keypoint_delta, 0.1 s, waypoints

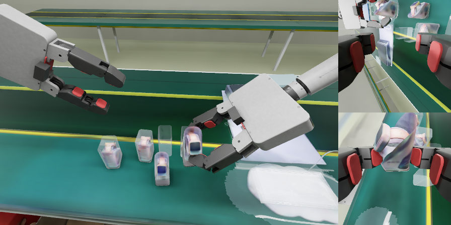R 67 421 289, -73 69 -5, -7 -1 100, 45. L -179 290 400, 81 58 1, -58 81 5, 106. Base. Head 0 42. Camera 611, 0 67 74, 100 1 0

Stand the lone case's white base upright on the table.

R504558495500500510507505489 L501500500499501498499501499 B500500500 E500495
